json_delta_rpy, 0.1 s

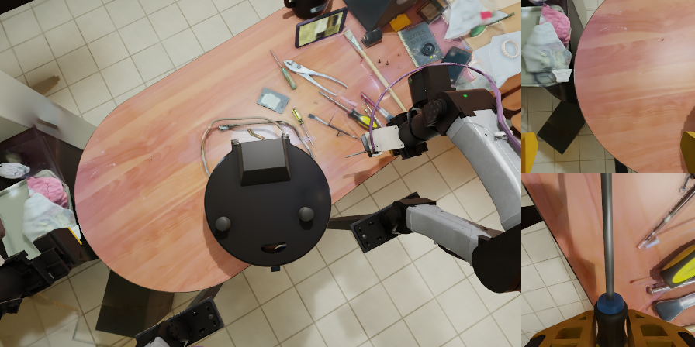R 183 -374 97, 4 1 -100, 98 -20 3, 15. L 269 354 311, 48 0 -88, 1 -100 0, 93. Camera 148 10 775, 16 -8 -98, -44 -90 0

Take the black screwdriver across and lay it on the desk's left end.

{"right": {"position": {"x": 4.1, "y": 7.2, "z": 12.7}, "rotation": {"roll": 2.5, "pitch": -1.7, "yaw": -2.6}, "grip": 0.00}, "left": {"position": {"x": -0.3, "y": -10.0, "z": -2.3}, "rotation": {"roll": -2.6, "pitch": -1.5, "yaw": -0.7}}}
